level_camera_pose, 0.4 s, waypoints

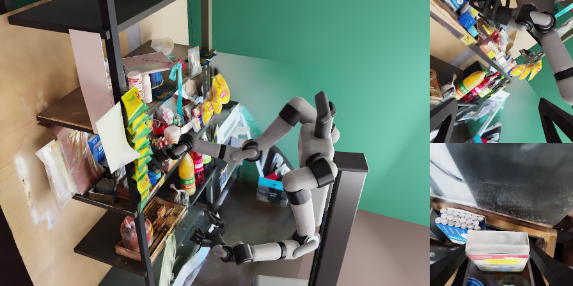R -323 1118 1458, -82 57 9, 10 0 99, 54. L -43 1161 1154, -43 -16 89, 57 -81 13, 81. Base. Camera 1197, 0 56 83, 100 0 0
R419779614418557509510500599054 L489790539457484589557419513081 B500500500

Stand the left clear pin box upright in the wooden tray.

R419781615418557509511500599050 L489790539457484589558419513080
